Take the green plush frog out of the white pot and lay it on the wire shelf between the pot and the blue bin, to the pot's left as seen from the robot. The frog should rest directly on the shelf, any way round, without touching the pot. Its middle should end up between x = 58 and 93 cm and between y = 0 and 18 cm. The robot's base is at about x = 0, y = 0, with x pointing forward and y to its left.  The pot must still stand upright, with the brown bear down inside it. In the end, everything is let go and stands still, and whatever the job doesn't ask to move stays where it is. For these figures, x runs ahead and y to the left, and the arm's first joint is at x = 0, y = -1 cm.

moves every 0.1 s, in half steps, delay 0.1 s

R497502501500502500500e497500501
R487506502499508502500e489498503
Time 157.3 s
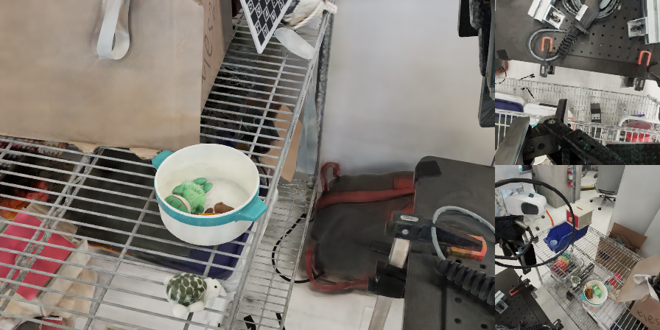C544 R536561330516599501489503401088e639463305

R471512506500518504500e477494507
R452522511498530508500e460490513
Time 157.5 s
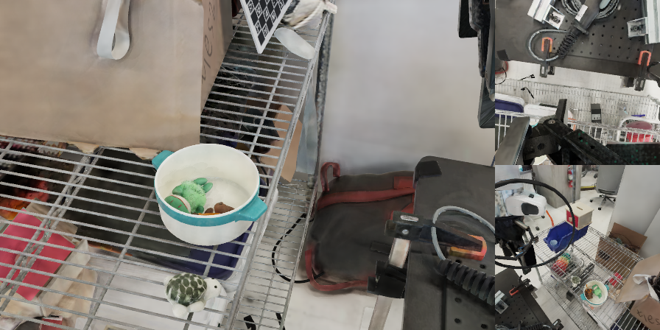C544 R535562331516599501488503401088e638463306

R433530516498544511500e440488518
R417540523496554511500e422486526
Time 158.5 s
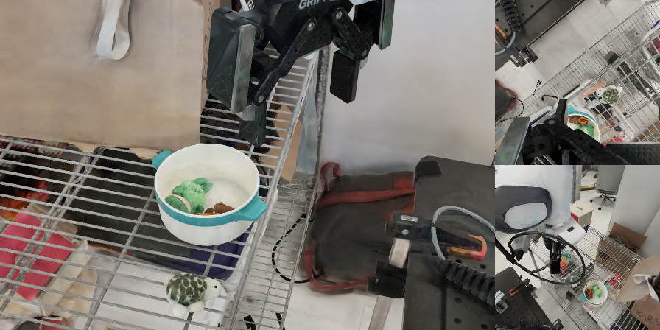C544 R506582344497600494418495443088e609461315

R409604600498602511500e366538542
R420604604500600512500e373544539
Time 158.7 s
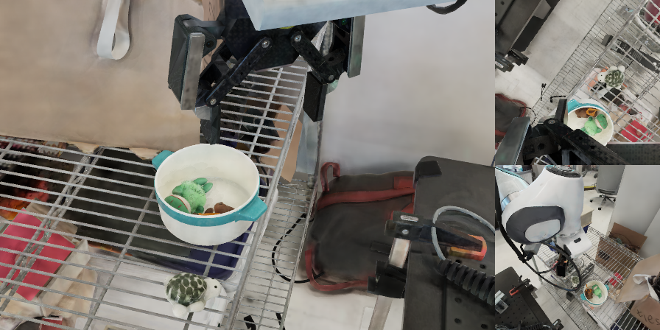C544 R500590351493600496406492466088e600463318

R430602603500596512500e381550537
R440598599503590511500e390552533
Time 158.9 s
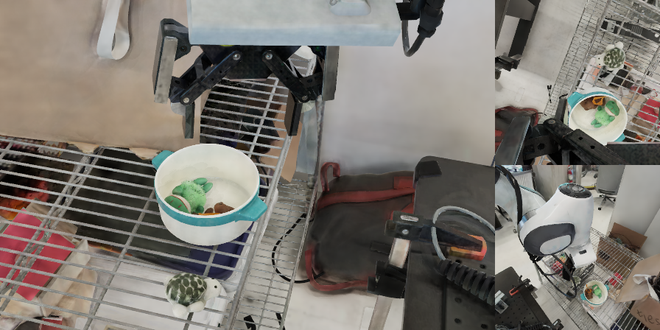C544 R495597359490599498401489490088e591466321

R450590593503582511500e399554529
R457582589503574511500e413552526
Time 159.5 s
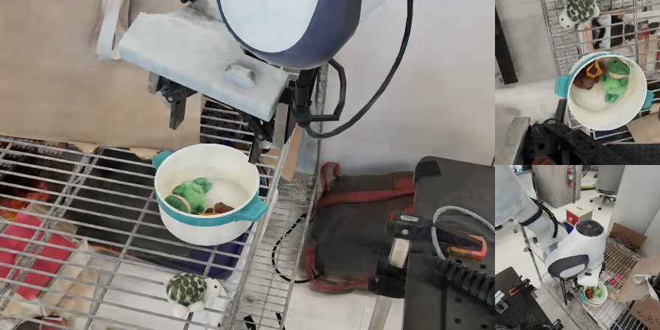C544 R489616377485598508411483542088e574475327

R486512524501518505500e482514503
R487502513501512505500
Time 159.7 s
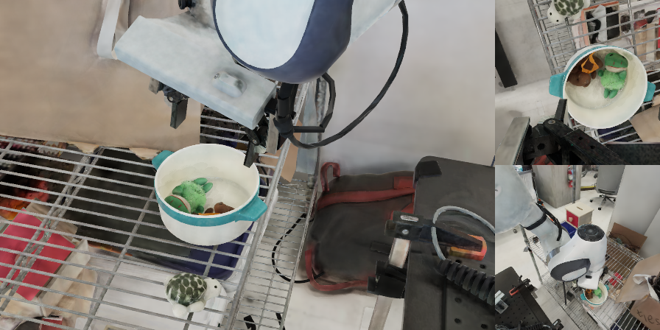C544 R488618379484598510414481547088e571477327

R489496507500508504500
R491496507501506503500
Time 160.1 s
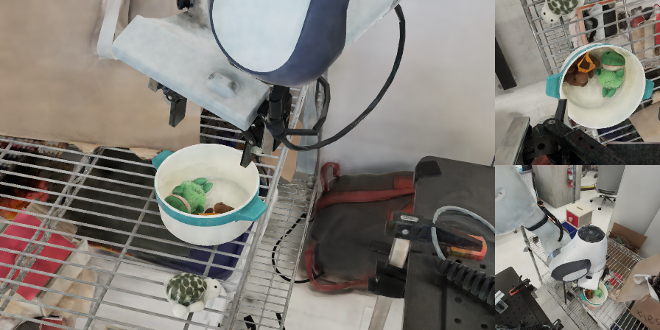C544 R488618380483598510415481550088e571478328

R494498503
R496500502
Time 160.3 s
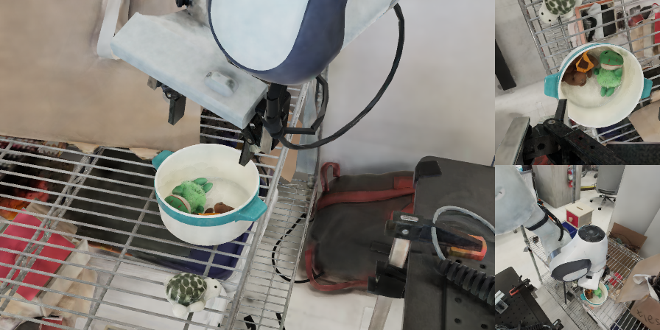C544 R487618381483598510416480550088e571478327

hold
hold
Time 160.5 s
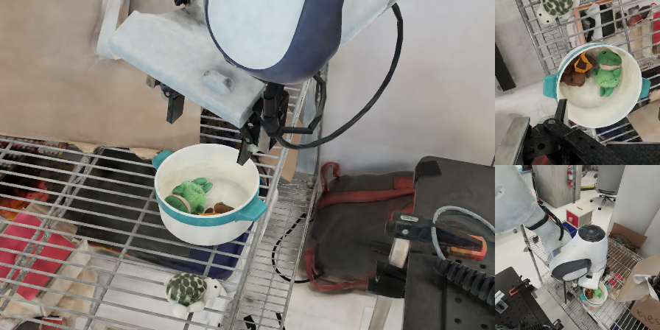C544 R487618381483598511416480551088e570478327

hold
hold
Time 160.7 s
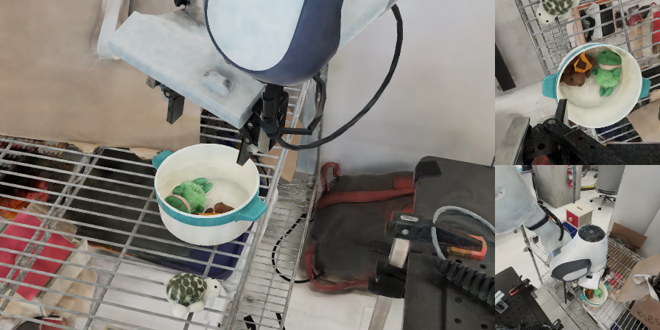C544 R487618381483598511416480551088e570478327

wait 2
R492510509500498500460
R486520520500498500460
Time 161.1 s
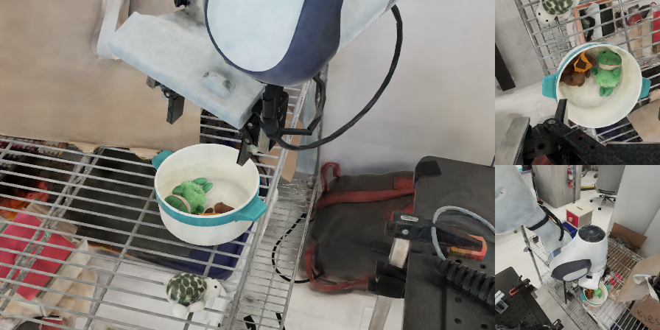C544 R487618381483598511416480551086e570478327

R479540527500496500461
R478558533500494500471
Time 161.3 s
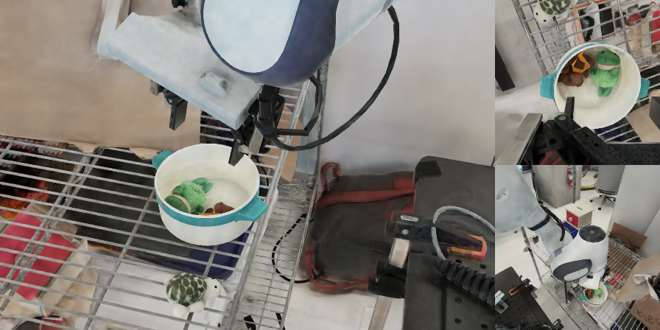C544 R486619382483598511417480551070e569479328

R476574532499490502481
R475584527499488502490
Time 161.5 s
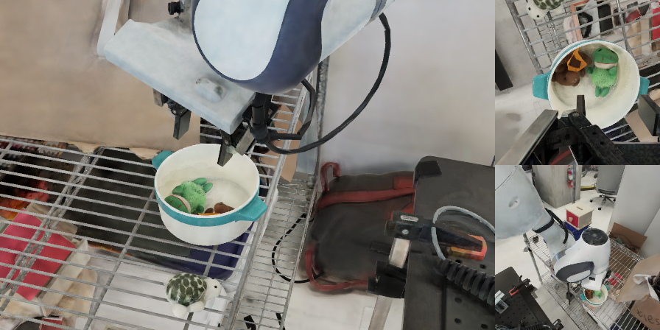C544 R485623384483598511416480551052e566482329

R474588520497490501500
R475588515497492501500
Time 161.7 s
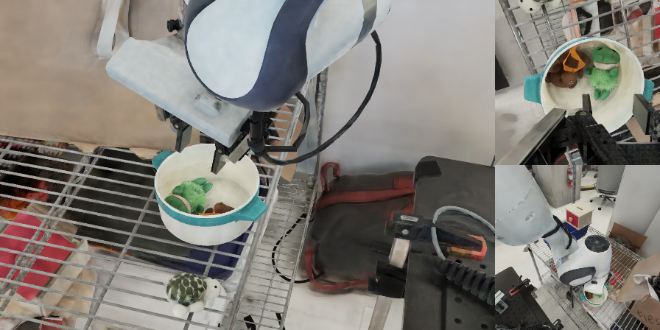C544 R484628386483598511416480550046e563486332

R476580509499494502500
R480572507499494502500
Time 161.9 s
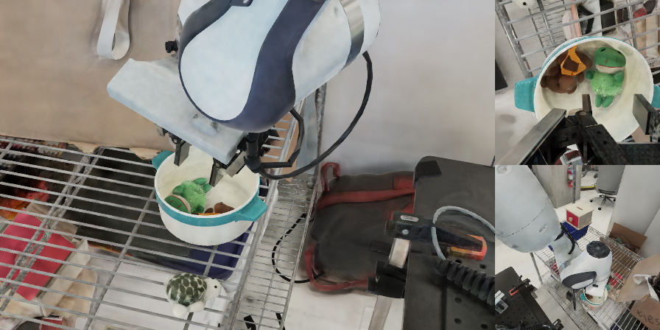C544 R483635387483598511415480549046e560490334

R484556504
R487544502496496502500
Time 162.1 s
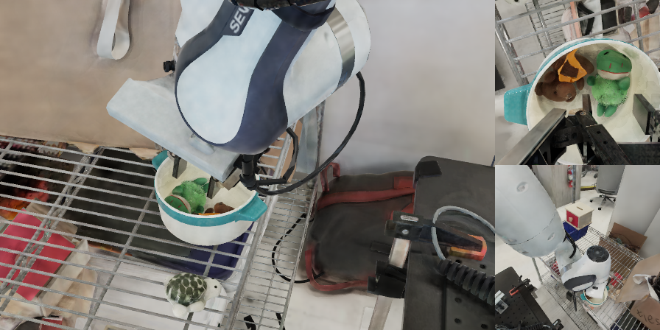C544 R482640387483598511415480549046e557494336

R490526501496496502500
R493516500496496502500
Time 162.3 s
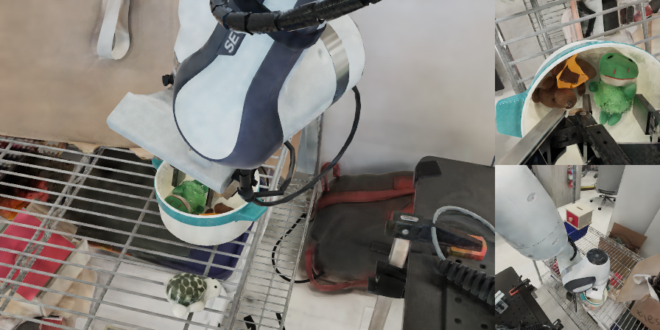C544 R482644388484598511415480549046e555497336

R494508499498494503500
R495504497498494503500
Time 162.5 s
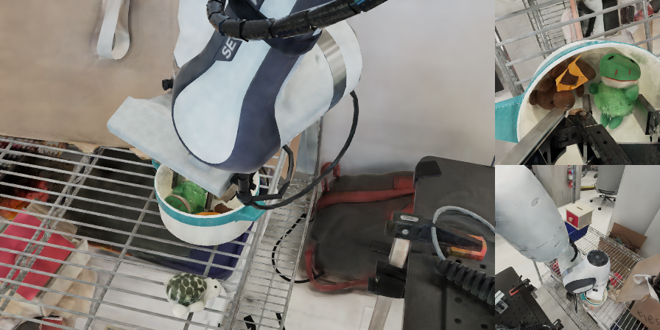C544 R481645388483598511415480549046e555498337

R495502497496496502500
R498500496
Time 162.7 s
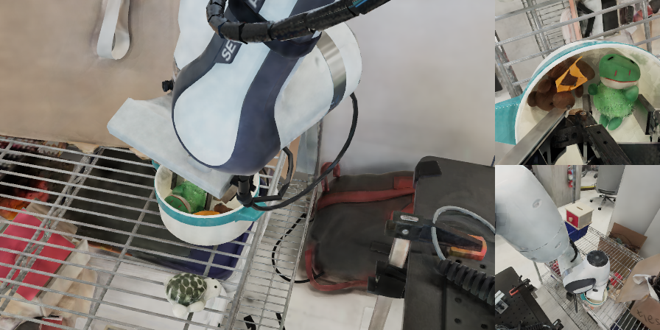C544 R481645388483598511415480548046e555498337

R497500498497496501460
R499500497497496501460
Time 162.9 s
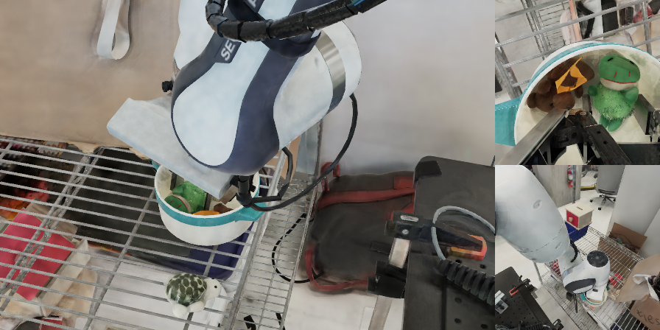C544 R481646388483598511415480548044e555498338

R499500497497496501460
R499500497498498499466
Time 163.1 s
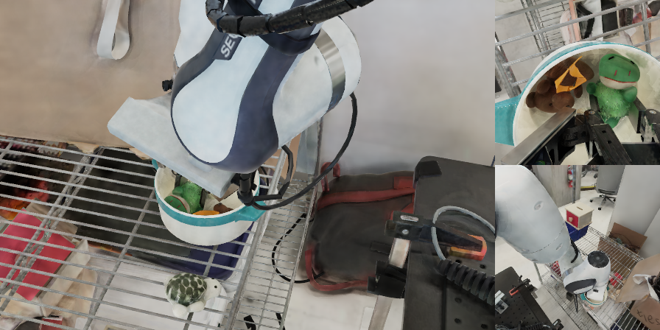C544 R481646388482598510414479547031e555498338

R501500498500500500471
R501500498500500500471
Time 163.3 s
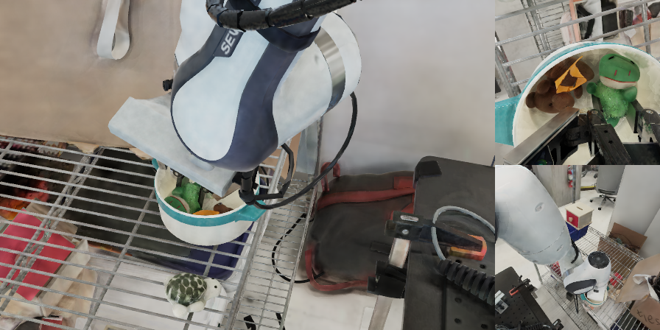C544 R480646388482598510414479547029e555498339

R509488496500500500471
R516476496
R523450497
R529426498
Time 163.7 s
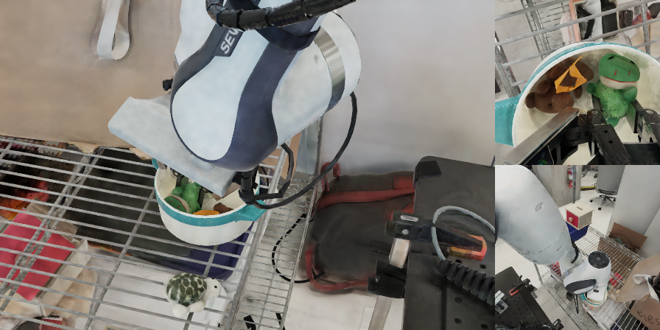C544 R480645388482598510414479547029e555498339

R532404498
R533392496
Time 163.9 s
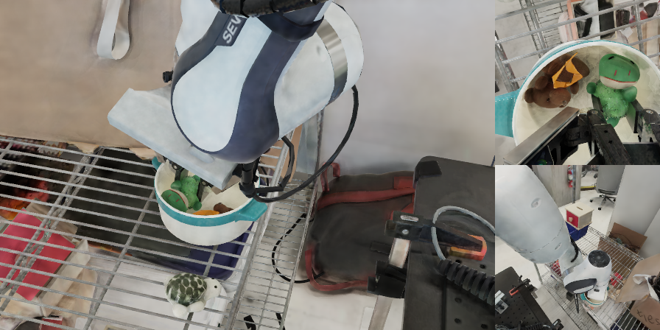C544 R480642388481598510414478547029e557496338

R531394495
R527400493
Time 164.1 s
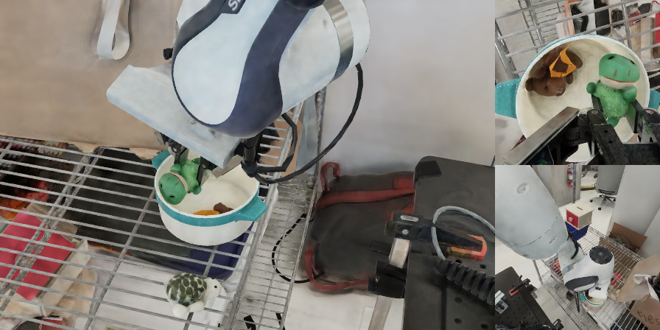C544 R480635389480597510415478547029e560492337

R523424493
R520444493501500494490
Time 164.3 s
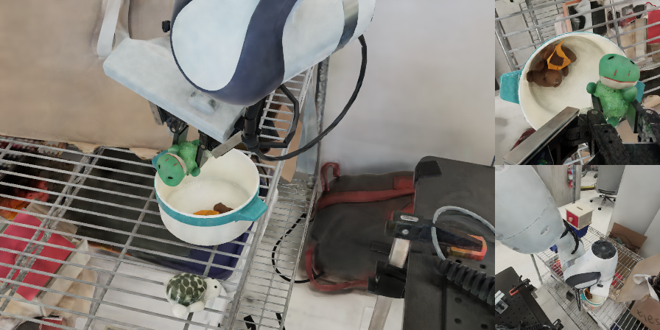C544 R480628389480597509415477547029e563488336

R522466494501500494490
R524482495501500494490
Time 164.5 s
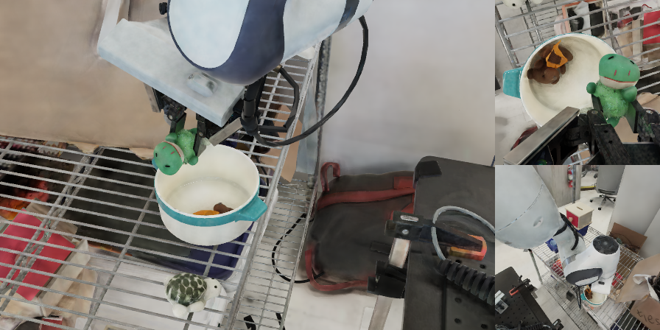C544 R480625389479597509415478547029e564486335

R524490495501500494490
R525490496501500494490
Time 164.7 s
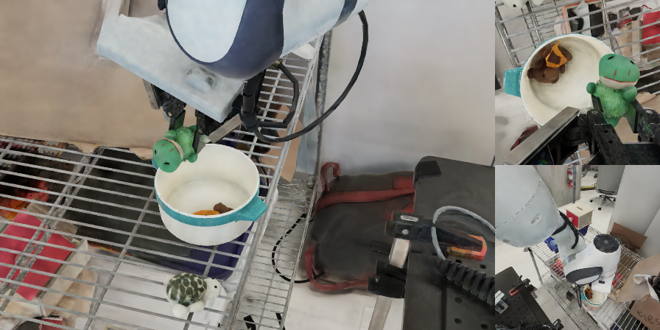C544 R480624389480597509415478547029e565485334

R523490497501500494490
R523490497503500495490
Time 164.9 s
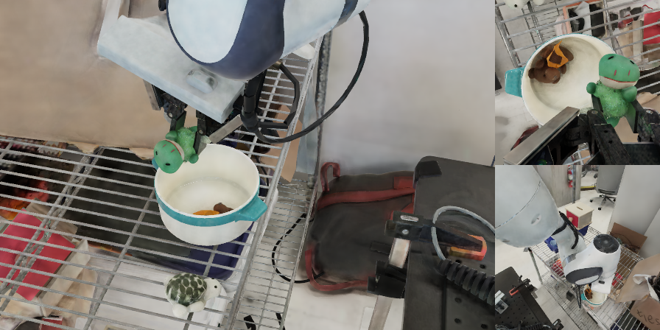C544 R480624389480598509414478547029e565485334

R518488497
R515490495
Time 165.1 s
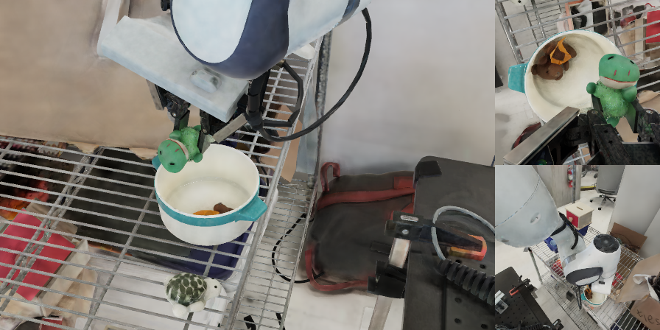C544 R482624389481598509414479546029e565485334

R508492495
R504496498
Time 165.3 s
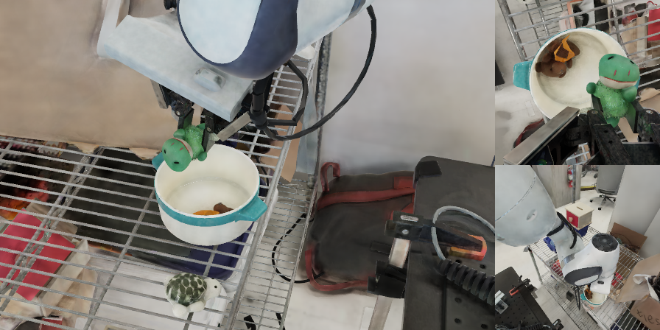C544 R483623389482598510414479546029e566484333

hold
hold
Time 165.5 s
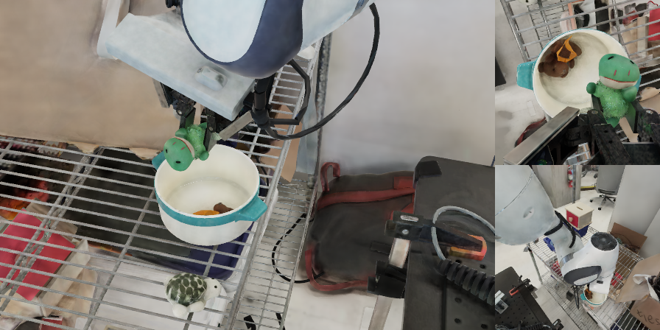C544 R483622388482598510414479547029e566483333

R496504502
R496504502
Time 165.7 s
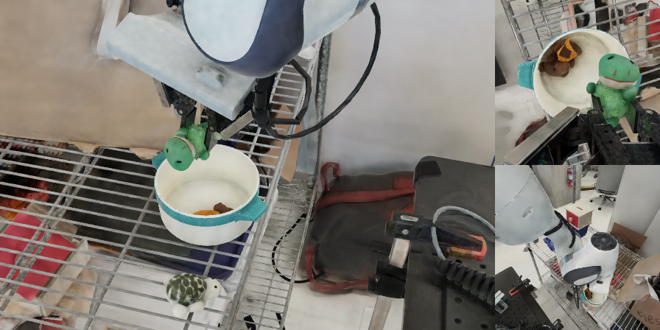C544 R483622388482598510414479547029e566483333

R496504502
R496504502
R496504502
R496504502
R496504502
R478502478
R460500453
R461500456
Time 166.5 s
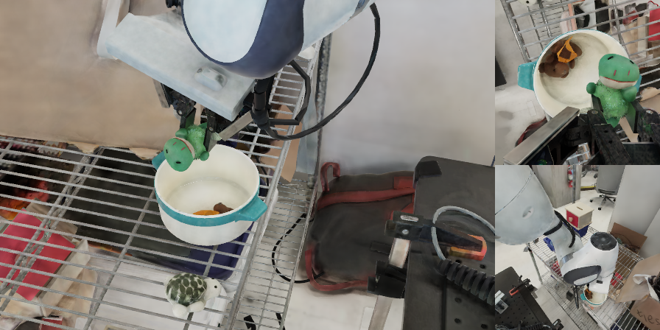C544 R483622387482598510414479547029e566483332

R454500445
R450500443
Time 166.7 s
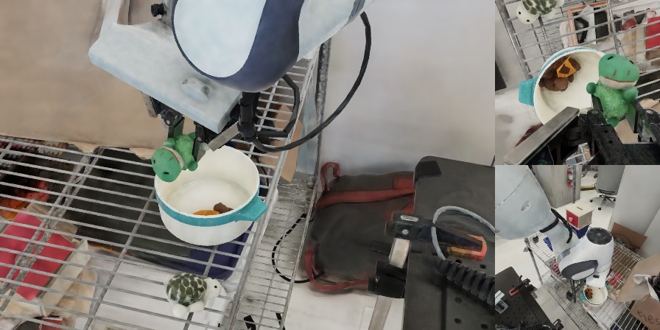C544 R480622382482598510414479547029e565483330

R449502445
R443504439
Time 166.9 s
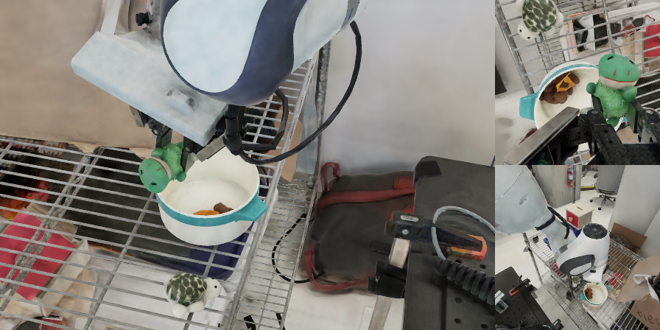C544 R477622378481598510414479547029e564483328

R440508437
R442510441
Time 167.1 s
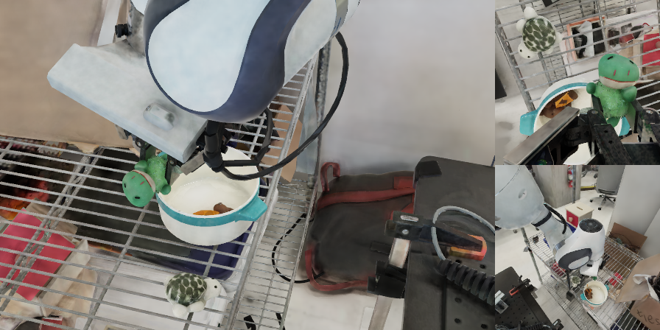C544 R473621372481598510414479547029e563484325

R440516440
R439520438
